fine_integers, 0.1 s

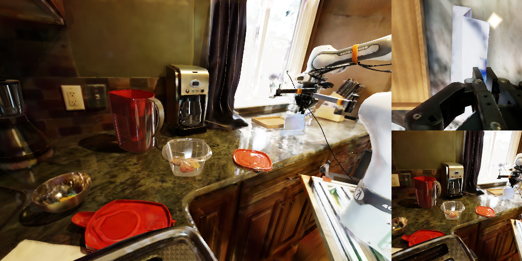R 596 100 136, 1 3 -100, -78 -62 -3, 9. Camera -504 375 362, 88 31 -37, 34 -94 4
59588,9980,13587,-28021,13542,-13,861

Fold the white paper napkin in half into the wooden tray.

60333,10515,16150,-28214,13830,59,46
